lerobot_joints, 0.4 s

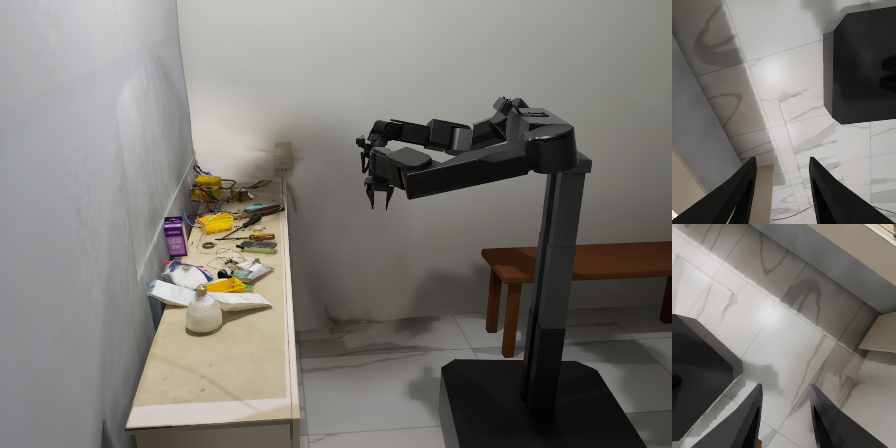R joints -45 58 32 -78 -72 36 77, 600 -396 163, 34 30 -89, 67 -74 0, 36. L joints 76 3 -84 62 74 -32 -89, 566 -113 120, 0 0 -100, -99 12 0, 42. Torso joints 60. Base. Camera 657 1891 787, 3 -94 -34, -100 -3 0
{"right_j1.pos": -44.7, "right_j2.pos": 58.0, "right_j3.pos": 31.5, "right_j4.pos": -77.5, "right_j5.pos": -72.4, "right_j6.pos": 36.0, "right_j7.pos": 77.3, "right_grip.pos": 36, "left_j1.pos": 75.5, "left_j2.pos": 3.2, "left_j3.pos": -84.4, "left_j4.pos": 62.4, "left_j5.pos": 73.5, "left_j6.pos": -32.0, "left_j7.pos": -88.7, "left_grip.pos": 42, "t1.pos": 60.2, "forward.pos": 0.0, "left.pos": 0.0, "turn_left.pos": 0.0}

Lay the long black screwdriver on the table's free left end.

{"right_j1.pos": -44.7, "right_j2.pos": 58.0, "right_j3.pos": 31.5, "right_j4.pos": -77.5, "right_j5.pos": -72.4, "right_j6.pos": 36.0, "right_j7.pos": 77.3, "right_grip.pos": 36, "left_j1.pos": 75.5, "left_j2.pos": 3.2, "left_j3.pos": -84.4, "left_j4.pos": 62.4, "left_j5.pos": 73.5, "left_j6.pos": -32.0, "left_j7.pos": -88.7, "left_grip.pos": 41, "t1.pos": 60.2, "forward.pos": 20.1, "left.pos": 6.0, "turn_left.pos": -0.9}
